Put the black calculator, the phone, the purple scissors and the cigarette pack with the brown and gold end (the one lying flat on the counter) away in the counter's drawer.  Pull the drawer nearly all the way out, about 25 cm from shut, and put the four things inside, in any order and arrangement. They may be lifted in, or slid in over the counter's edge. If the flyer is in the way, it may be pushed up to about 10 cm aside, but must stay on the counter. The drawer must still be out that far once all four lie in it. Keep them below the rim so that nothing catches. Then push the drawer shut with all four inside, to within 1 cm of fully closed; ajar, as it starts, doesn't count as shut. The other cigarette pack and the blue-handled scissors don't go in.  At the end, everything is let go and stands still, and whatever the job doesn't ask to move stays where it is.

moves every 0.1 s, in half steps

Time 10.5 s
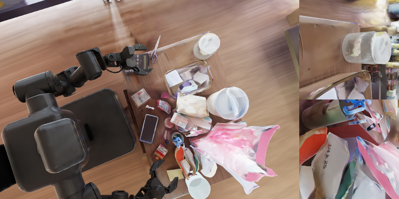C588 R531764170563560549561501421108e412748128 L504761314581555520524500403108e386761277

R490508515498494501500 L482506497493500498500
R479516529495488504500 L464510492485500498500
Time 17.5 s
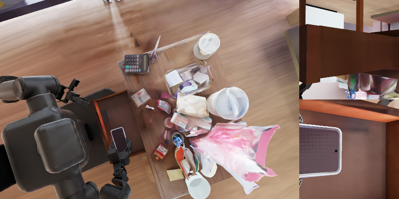C588 R453799198482582555595500531079e437709088 L410813248590501456501400500100e330733267

L501496504
hold
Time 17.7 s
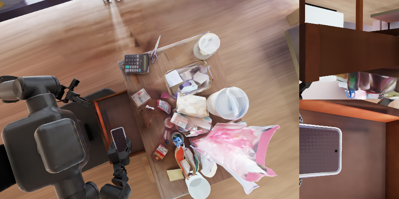C588 R453799198482582555595500531079e437709088 L410813248590500456500400500100e330733267

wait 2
R500504506 L484500509
R499506511 L466500518
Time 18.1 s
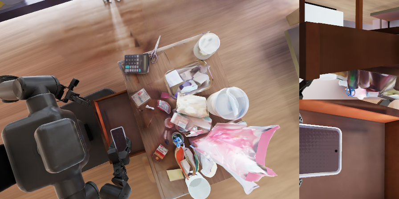C588 R453799199482582555595500532079e437710089 L409812250590499456499400500100e330732268

R502540501 L471496527507502502507
R502570493 L485490534512504505507
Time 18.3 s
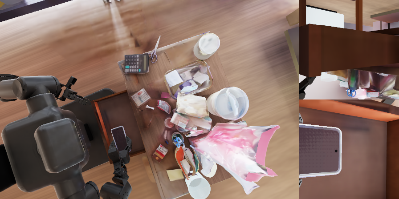C588 R453804199482582555595499532079e437712089 L406812253589502455500400497103e328730270

R500584485 L528470544525506507506
R500580487 L561458551536508510500
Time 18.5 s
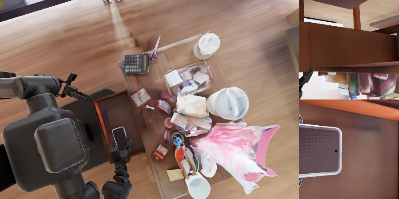C588 R453813197482582555595500532079e437715091 L410810258588511454505401486107e325726272

R502556491 L581438557542512508500
R503536495 L586434560547514509500
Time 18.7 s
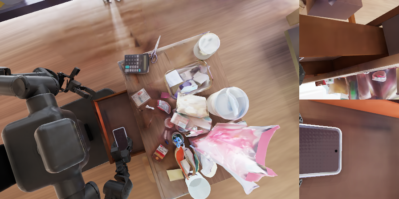C588 R453818196482582554595500531079e436717092 L419804264585522453508405470107e322720277

R502514501500500500514 L591432563548514509500
R502504501500500500512 L593434562547512511500
